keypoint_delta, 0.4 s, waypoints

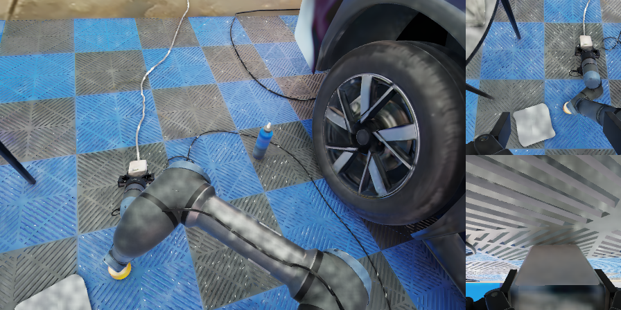R -258 1058 673, -16 53 83, -98 0 -19, 73. L -375 357 198, -12 89 44, 95 -3 32, 88. Camera 1110, 12 78 61, 99 -15 0

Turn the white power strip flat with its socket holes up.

R500508495460509487540508502
